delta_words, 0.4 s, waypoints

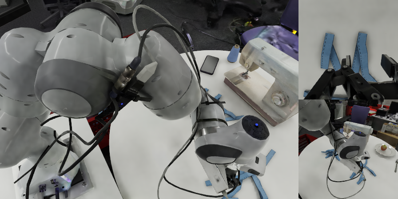R 258 768 269, 0 100 0, -34 0 94, 56. Camera 843, 0 77 64, 100 0 0

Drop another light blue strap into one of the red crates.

R left 2 down 62 away 1 cw 3 open 1
